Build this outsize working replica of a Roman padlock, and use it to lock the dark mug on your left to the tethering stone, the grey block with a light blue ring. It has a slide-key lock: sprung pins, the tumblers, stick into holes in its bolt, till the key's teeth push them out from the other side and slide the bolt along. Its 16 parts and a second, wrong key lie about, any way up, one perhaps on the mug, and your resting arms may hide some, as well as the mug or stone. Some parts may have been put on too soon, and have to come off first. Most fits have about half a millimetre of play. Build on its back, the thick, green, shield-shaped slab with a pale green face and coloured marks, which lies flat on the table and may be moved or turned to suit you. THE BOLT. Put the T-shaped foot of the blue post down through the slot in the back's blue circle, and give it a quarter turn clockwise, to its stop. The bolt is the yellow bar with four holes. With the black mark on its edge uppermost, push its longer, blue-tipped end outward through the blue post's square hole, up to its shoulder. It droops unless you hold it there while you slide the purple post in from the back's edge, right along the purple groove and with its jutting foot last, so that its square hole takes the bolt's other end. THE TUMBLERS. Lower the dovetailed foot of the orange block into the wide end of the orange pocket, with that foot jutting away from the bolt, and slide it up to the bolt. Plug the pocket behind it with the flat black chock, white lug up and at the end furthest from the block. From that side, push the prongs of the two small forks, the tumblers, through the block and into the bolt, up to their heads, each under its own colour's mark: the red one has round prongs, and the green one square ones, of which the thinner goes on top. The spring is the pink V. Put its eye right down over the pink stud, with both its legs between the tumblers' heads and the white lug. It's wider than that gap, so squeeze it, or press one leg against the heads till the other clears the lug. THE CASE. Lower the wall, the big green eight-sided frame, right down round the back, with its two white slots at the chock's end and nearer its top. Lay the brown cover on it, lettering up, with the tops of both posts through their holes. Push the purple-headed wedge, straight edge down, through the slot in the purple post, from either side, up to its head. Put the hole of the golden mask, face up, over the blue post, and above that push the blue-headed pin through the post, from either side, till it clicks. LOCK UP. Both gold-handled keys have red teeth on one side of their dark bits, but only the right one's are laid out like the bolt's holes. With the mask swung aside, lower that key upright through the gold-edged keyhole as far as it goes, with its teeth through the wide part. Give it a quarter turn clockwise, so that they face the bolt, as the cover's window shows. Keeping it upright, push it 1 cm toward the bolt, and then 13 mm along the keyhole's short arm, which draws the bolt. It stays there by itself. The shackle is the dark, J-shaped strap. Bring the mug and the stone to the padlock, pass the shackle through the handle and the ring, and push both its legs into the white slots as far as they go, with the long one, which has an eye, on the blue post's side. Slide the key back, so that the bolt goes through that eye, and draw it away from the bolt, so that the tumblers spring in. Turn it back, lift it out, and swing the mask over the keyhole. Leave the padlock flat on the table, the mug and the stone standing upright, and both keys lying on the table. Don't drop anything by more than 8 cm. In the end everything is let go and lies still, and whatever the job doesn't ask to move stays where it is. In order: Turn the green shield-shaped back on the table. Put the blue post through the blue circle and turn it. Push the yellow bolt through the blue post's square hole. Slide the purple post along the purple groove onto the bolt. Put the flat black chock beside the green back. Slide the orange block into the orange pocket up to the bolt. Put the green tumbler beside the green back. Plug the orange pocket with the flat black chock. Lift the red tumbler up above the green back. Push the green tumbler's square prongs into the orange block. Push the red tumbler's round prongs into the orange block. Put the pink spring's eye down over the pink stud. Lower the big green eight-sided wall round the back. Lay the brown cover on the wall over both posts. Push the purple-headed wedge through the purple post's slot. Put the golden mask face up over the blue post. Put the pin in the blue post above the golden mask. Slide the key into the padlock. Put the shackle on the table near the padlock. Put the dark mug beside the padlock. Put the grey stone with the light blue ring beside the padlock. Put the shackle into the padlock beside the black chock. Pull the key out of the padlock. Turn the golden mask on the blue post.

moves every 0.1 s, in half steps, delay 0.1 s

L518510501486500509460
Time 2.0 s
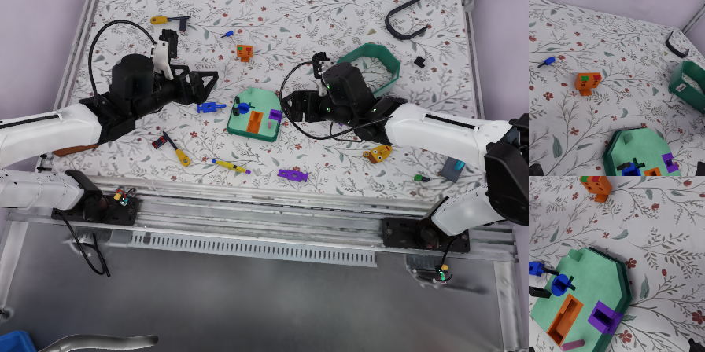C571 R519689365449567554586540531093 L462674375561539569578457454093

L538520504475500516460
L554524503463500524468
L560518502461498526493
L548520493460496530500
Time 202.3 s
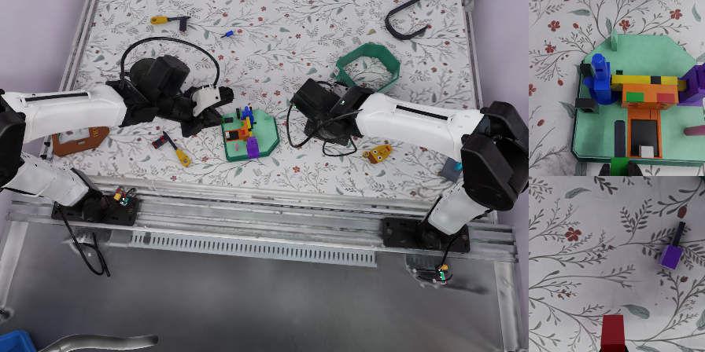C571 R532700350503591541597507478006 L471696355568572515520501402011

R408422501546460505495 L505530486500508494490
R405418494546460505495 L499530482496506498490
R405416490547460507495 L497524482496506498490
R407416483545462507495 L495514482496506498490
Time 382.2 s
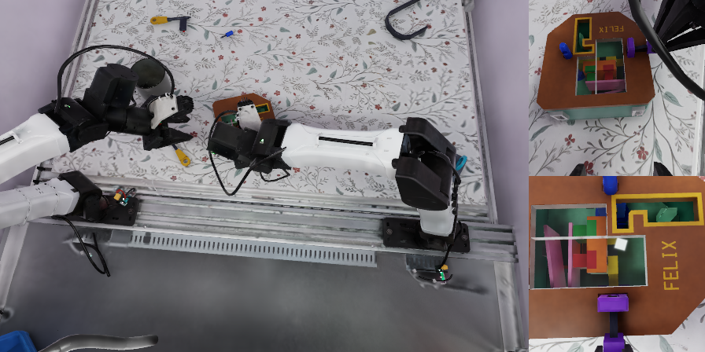C571 R490696338489587549597499524011 L455683342573566517520503402041

R494498528
R493498522
R493498520
R493498520
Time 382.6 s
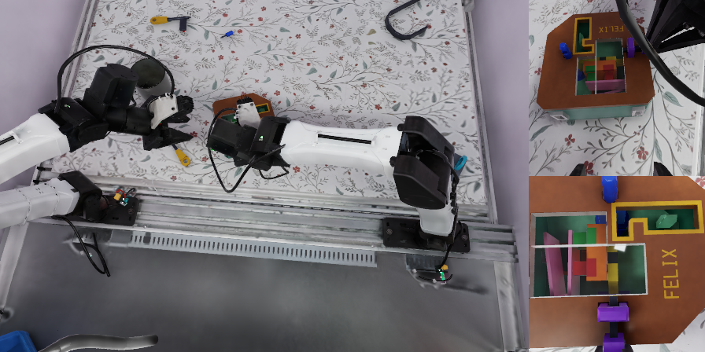C571 R490696339489587549597499524011 L455683342573566517520503402041

R493498520
R495498518
R497500510
hold
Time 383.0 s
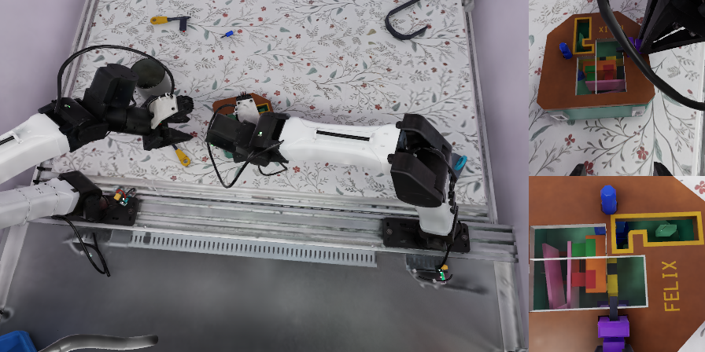C571 R490696342489586549597499523011 L455683342573566517520503402041

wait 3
R500500500
hold
R500498500500500500525
R500498500500500500525
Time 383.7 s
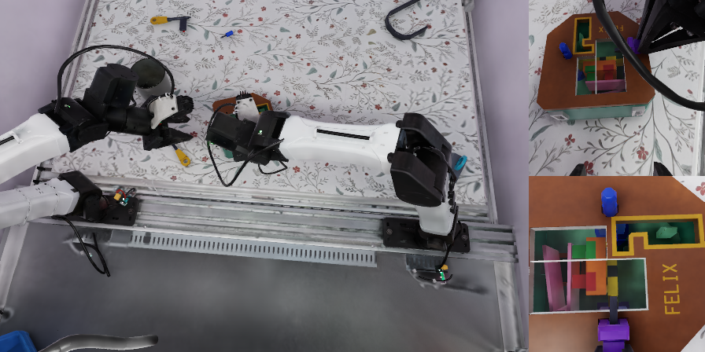C571 R490696342489587549597499524012 L455683342573566517520503402041

R500498500500500500523
R498498496
R496498492
R496498492
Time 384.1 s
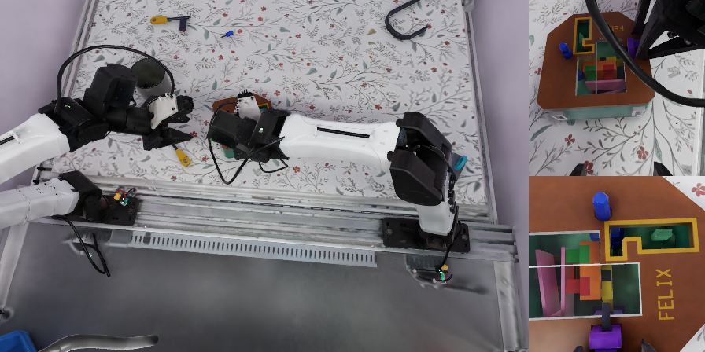C571 R490696343490587549597499523035 L455683342573566517520503402041

R496498492
R496498494
R498498496
R498498496
R498498496
R498498498
R498498498
R498498498
R498498498
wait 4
R500486494 L505490522500496500500
R501476486 L513482543500494500500
R503460478 L520476569500490500500
